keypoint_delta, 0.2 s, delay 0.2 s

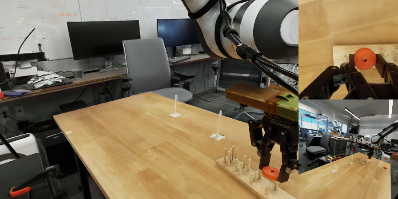R 238 279 343, -10 99 -6, -37 2 93, 36. Camera 357, -2 31 95, 100 7 0

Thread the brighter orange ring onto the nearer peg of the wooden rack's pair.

R506502503480501538506499472
